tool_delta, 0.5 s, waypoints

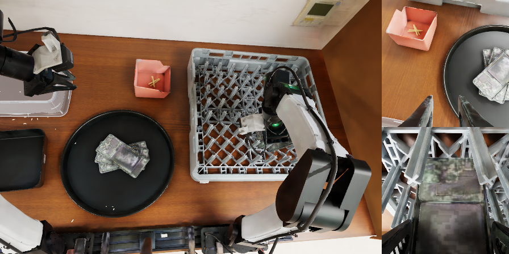R 365 641 280, 44 90 2, -4 0 100, 73. L -229 519 328, 63 75 21, 28 4 -96, 24. Camera 760, 14 91 39, 99 -15 0

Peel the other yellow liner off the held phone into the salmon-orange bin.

R511495511501501500481 L500500500500500500501
